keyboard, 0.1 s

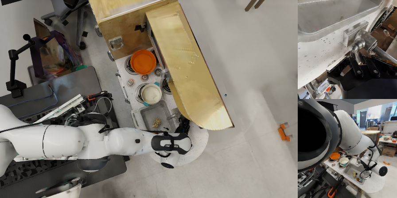R 229 1251 108, 41 51 76, -35 -68 65, 28. Camera 1370, 0 99 17, 100 0 0

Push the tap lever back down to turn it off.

> x1
